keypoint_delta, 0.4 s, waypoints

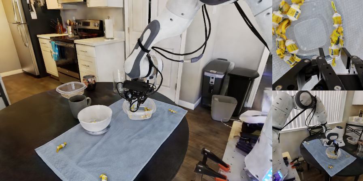R -16 471 820, -15 99 3, -97 -15 18, 34. Camera 502, 0 41 91, 100 1 0

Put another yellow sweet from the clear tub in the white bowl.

R501514497496500501505501500
